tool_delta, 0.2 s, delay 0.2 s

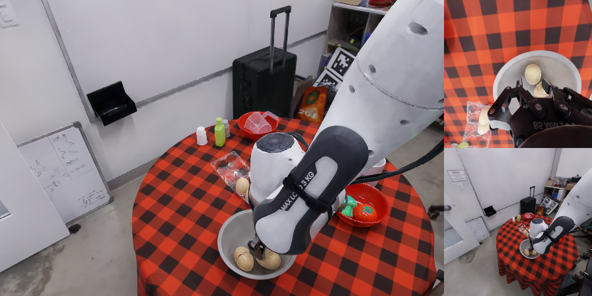R 82 666 415, 0 100 0, -61 0 -79, 56. Camera 721, -3 63 78, 100 4 0

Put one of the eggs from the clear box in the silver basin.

R458457447499500498501
